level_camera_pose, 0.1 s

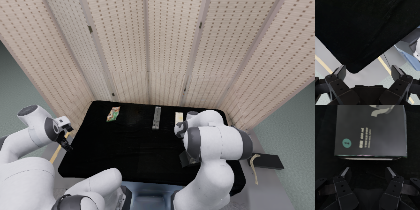R 279 1007 418, 7 94 -34, -98 0 -19, 64. L -525 752 322, -1 100 -1, 73 0 -68, 85. Camera 1067, 2 76 65, 100 -2 0
R570752355507594466402500481064 L369688330499600499573500432085

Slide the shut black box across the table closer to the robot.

R569741358507594466402500481085 L369688330499600499574500432085
